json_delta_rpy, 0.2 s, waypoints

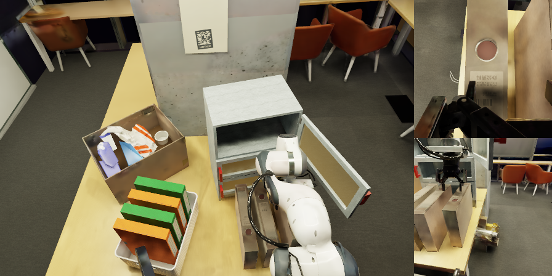R 609 -15 257, -41 -7 -91, -15 99 0, 81. Camera 5 207 1389, 66 10 -74, 7 -99 -7

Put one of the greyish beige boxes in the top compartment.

{"arm": {"position": {"x": -0.6, "y": -18.2, "z": -0.2}, "rotation": {"roll": -3.0, "pitch": -0.4, "yaw": 0.1}, "grip": 0.99}}
